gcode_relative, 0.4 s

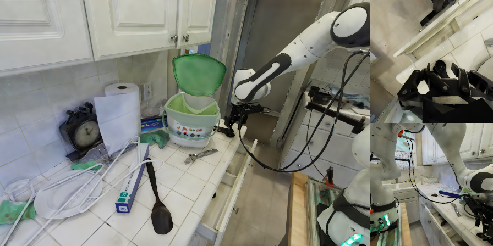R 466 -348 53, -7 2 -100, 59 81 -3, 67. Camera 313 559 586, 40 -77 -50, -86 -50 7

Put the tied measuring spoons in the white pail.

G91 G1 X1.1 Y-1.1 Z-18.8 A1.1 B1.2 C-0.1 S65.9
